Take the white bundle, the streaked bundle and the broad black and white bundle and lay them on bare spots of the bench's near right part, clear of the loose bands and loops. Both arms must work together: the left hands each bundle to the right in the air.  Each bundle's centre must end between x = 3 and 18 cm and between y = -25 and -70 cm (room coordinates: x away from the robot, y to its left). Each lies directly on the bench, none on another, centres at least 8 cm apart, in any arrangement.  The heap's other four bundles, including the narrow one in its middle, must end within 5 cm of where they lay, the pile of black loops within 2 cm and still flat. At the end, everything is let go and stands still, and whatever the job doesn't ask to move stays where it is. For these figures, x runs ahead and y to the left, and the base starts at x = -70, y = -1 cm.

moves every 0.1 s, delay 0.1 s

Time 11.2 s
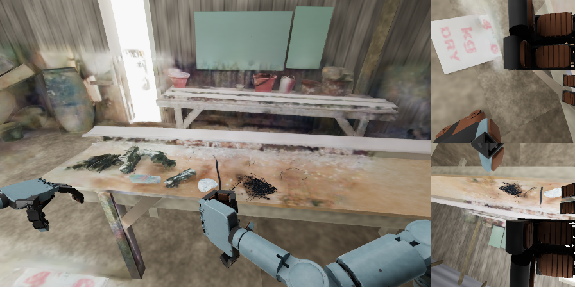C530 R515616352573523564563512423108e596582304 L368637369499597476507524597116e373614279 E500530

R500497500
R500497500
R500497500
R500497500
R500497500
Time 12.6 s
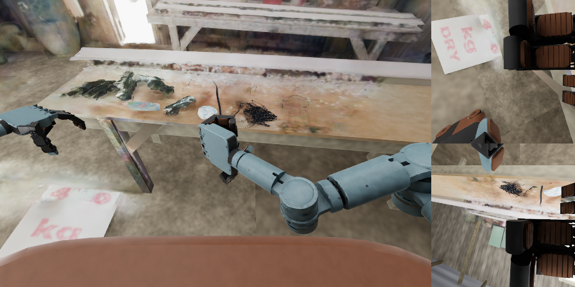C550 R516610346572523565565512425108e597576301 L368632360500597476505524597116e375608271 E500550

B505499500
B510498500
B514497500
B517496500
B518496500
B518496499
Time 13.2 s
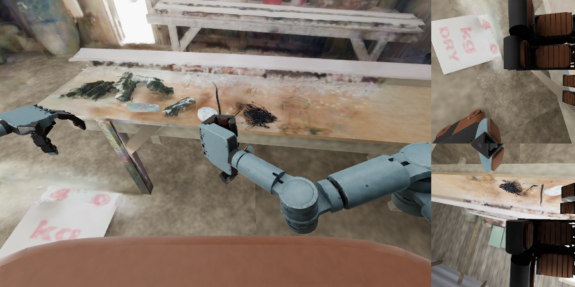C550 R518611348572523566565512425108e599576303 L370633362500597476505524597116e377609273 E500550

B519496499
B519496499
B519496500
B519496500
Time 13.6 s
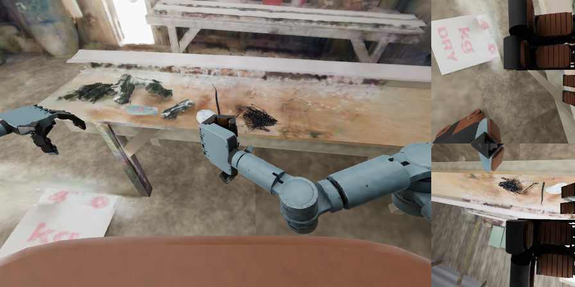C550 R515613356573523564564512424108e596578308 L368635372499597476506524597116e373611282 E500550

B518496500
B518496500
B518495499
B518495499
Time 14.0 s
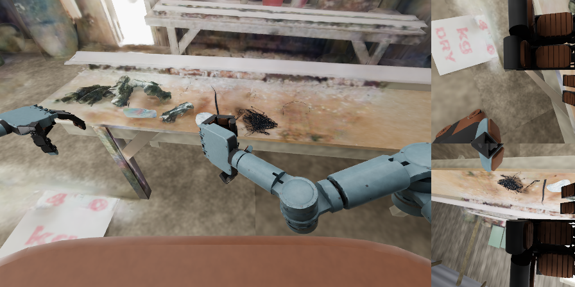C550 R513610351573523565564512424108e594576304 L365633367499597476506524597116e371609277 E500550

B519495500
B519496500
B519496500
B519496500
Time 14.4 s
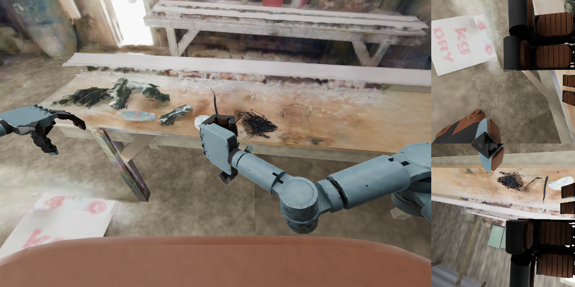C550 R519608352573523565564512424108e600574305 L371631367499597476506524597116e377606277 E500550

B518496500
B518496500
B518496499
B518496499
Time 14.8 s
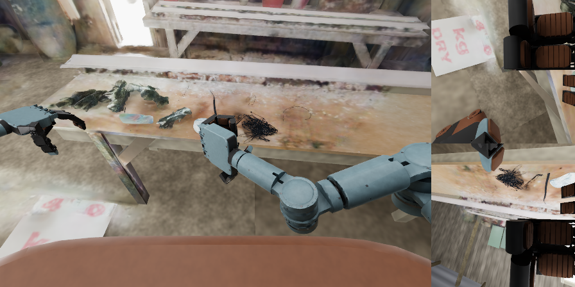C550 R514614351572523565564512424108e595579304 L367636366499597476506524597116e373612276 E500550

B519496500
B519495500
B519495500
B519495500
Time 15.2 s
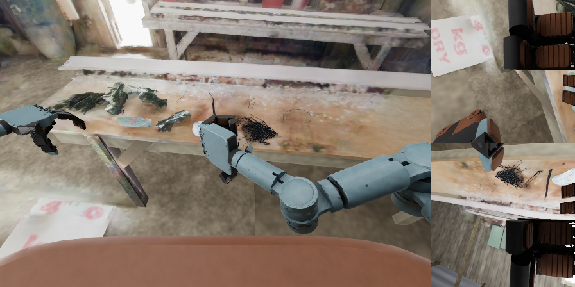C550 R516609349572523565564512424108e597575303 L368631364500597476505524597116e374607275 E500550

B518496499
B518496499
B518496499
B518496500
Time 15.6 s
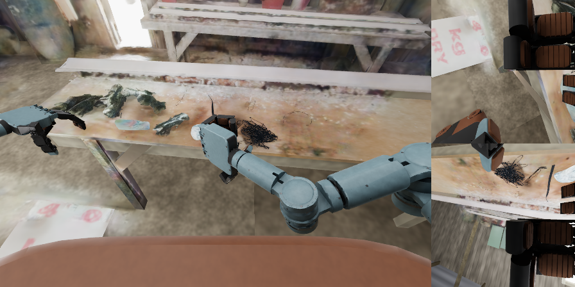C550 R514610351572523565564512424108e595575304 L367632366499597476506524597116e373608276 E500550

B519496500
B519496499
B519496499
B518496500
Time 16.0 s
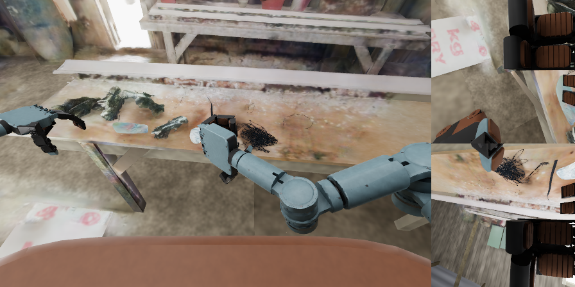C550 R515612349573523565564512424108e596578302 L367634365499597476506524597116e373610275 E500550

B518495500
B518495499
B518495499
B519496500
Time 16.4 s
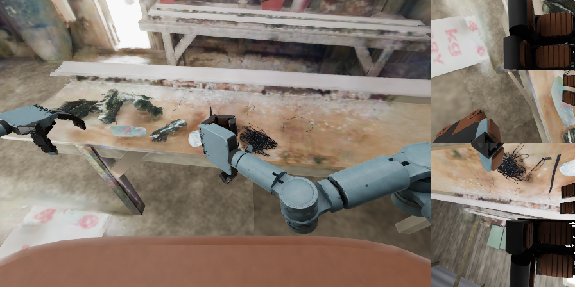C549 R513610353573523564563512423108e593576305 L366633370499597476507524597116e371609280 E500550

B519496500
B519496499
B519496499
B518496500
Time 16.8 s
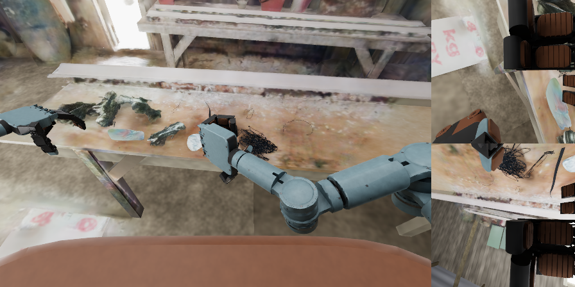C549 R516610354572523565565512425108e597576308 L368632368500597476505524597116e375608278 E500550

B518496500
B518496500
B518496499
B519495499
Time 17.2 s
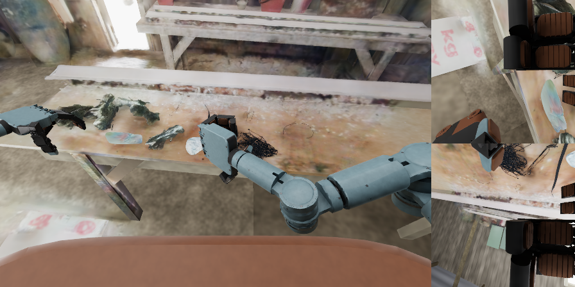C550 R514612350573523564563512423108e595578302 L367635367499597476507524597116e372611277 E500550

B519495499
B519495500
B519496500
B518496499
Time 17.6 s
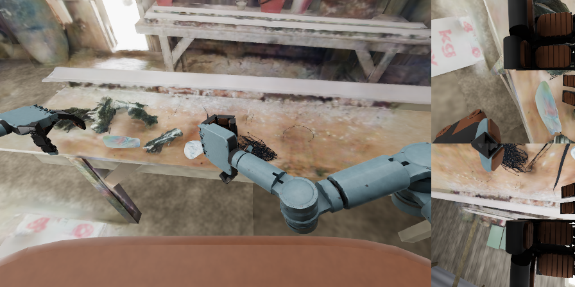C550 R515613353573523565564512424108e596579306 L367635368499597476506524597116e373611279 E500550

B518496500
B518496500
B518496499
B519496499
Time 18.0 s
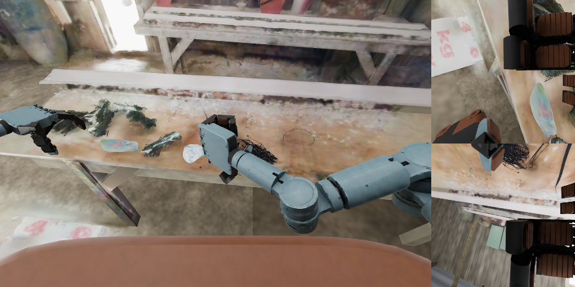C550 R514609352573523565564512424108e595575305 L366631367499597476506524597116e372607278 E500550

B519496500
B519496500
B519495499
B518495499
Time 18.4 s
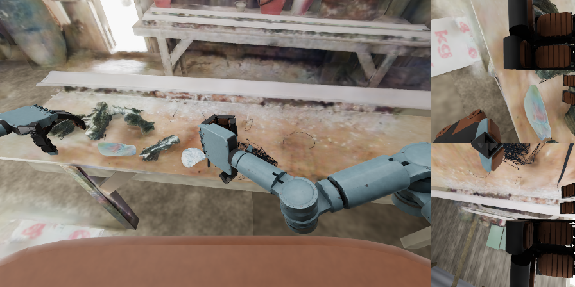C551 R516612349572523565564512424108e597578303 L368634364500597476505524597116e375610274 E500550

B518495500
B518496500
B518496499
B519496499
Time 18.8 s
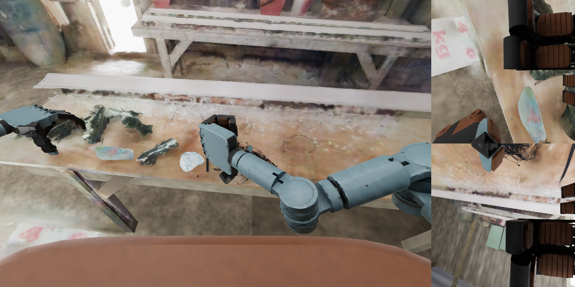C550 R513612351572523565564512424108e594577304 L365634366500597476505524597116e371610276 E500550

B519496500
B519496500
B519496499
B518496499
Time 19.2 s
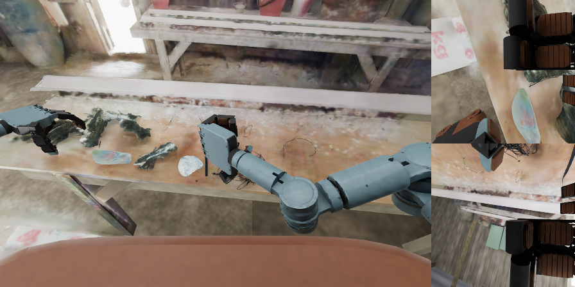C551 R511612346573523564564512424108e592578299 L364635362499597476506524597116e369611272 E500550

B518496500
B518496500
B518495499
B519495499
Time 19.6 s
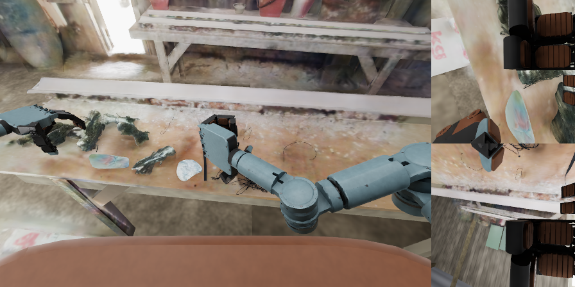C550 R516612350573523564563512423108e596577302 L368634367499597476507524597116e373610277 E500550

B519495500
B519496500
B519496500
B518496499
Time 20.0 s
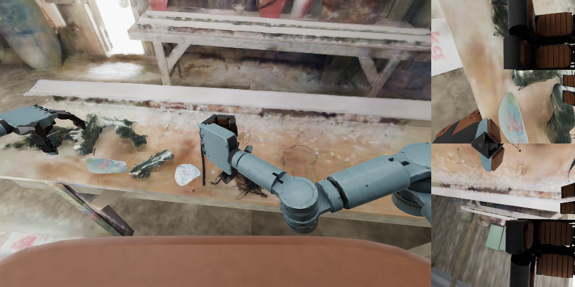C551 R516617349573523564564512424108e596582302 L368639366499597476506524597116e374615276 E500550

B518496499
B518496500
B519496500
B519496499
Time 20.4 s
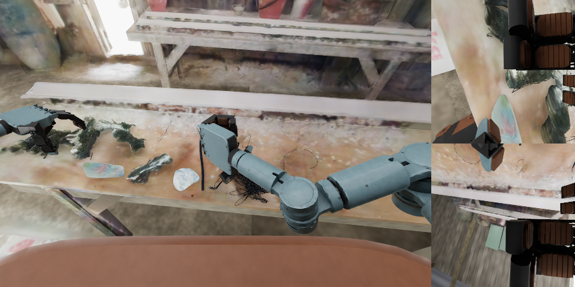C550 R513612351573523564563512424108e594577303 L366634367499597476506524597116e371610277 E500550

B519496499
B519495500
B518495500
B518495499
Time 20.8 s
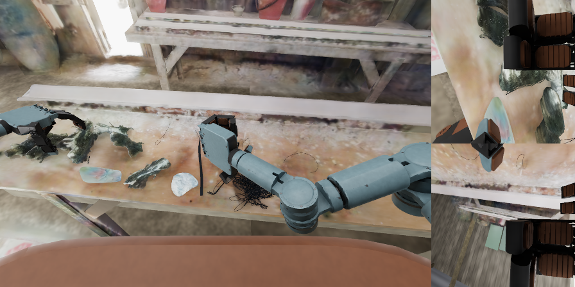C550 R517611349573523564564512424108e597577302 L369634365499597476506524597116e375609275 E500550

B518496499
B518496500
B519496500
B519496500
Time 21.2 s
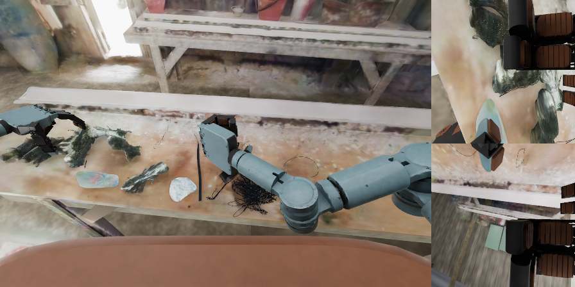C550 R510611350572523566565512425108e591576305 L362633364500597476504524597116e369609274 E500550

B519496499
B519496499
B518496500
B518496500
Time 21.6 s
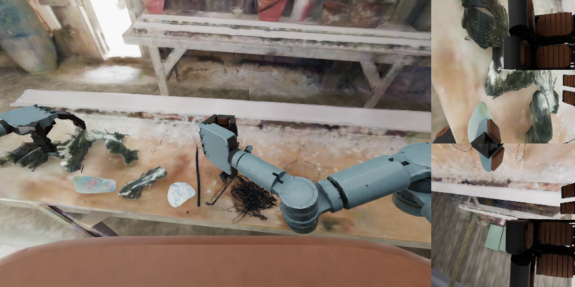C549 R515610354572523566565512425108e597576308 L368632367500597476504524597116e375608278 E500550

B518496499
B518495499
B519495500
B519495500
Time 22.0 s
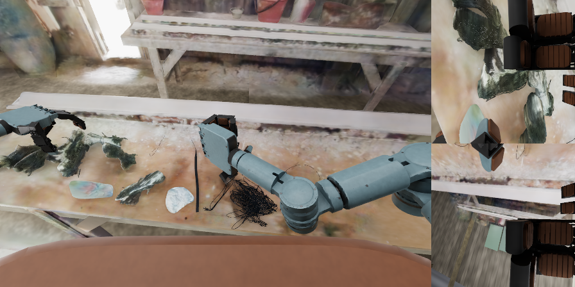C550 R516611352573523565564512424108e596577305 L368634367499597476506524597116e374609278 E500550

B519496499
B519496500
B518496500
B518496499
